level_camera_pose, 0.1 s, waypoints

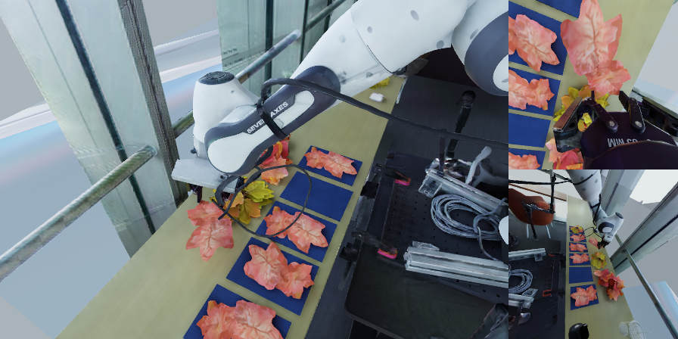R -114 596 522, -13 99 -3, -98 -12 18, 59. Camera 682, 0 68 73, 100 0 0
R472649381487599497402488518059

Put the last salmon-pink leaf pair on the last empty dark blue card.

R487648389490599495401489497036
